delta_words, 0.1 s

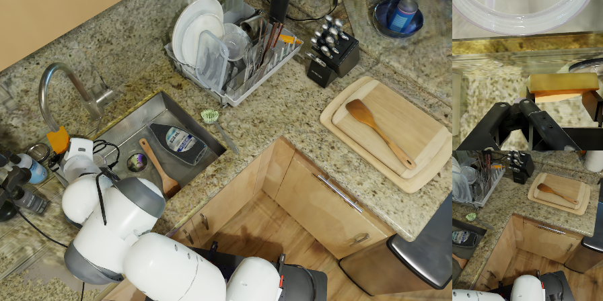R -568 1021 511, -59 55 59, -73 -6 -68, 57. Camera 1081, 0 90 44, 100 0 0

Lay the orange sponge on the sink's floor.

R right 61 up 22 near 27 tipnear 2 cw 1 tipright 3 close 40
